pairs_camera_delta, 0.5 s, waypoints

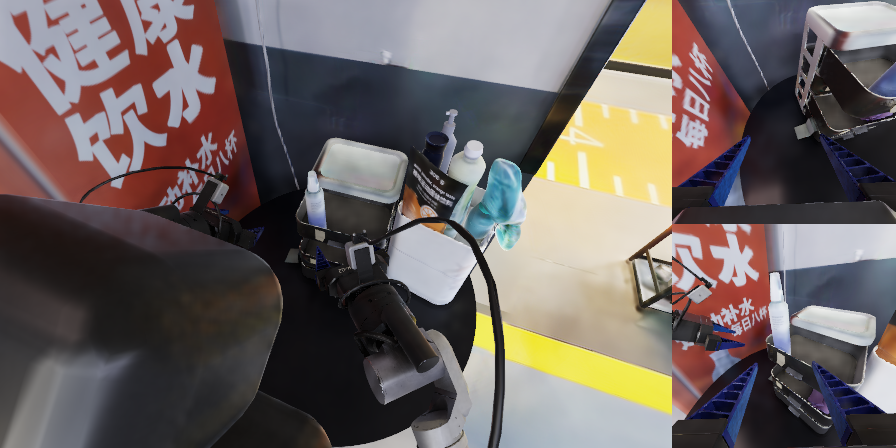R 3 40 709, -39 -63 67, 92 -30 26, 79. L -221 -10 825, 39 -22 89, 87 39 -29, 103. Camera 895, 0 -60 -80

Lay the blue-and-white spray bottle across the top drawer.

R: position x=-16 y=-36 z=+5 rotation rx=+3.1 ry=-1.9 rz=-3.4 grip=-4
